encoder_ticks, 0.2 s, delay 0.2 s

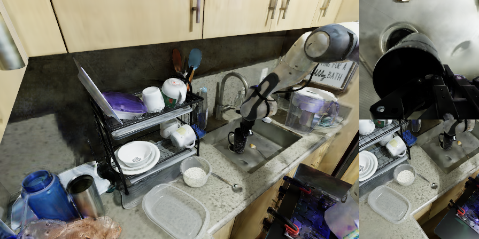R joints -33 38 0 -120 -1 161 -80, 494 -313 -8, 5 -3 -100, -74 67 -6, 7. Camera 212 598 659, 57 -64 -52, -75 -66 -1
1677,2476,2051,688,2032,3882,1141,7

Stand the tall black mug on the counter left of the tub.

1693,2391,2048,621,2030,3862,1156,0
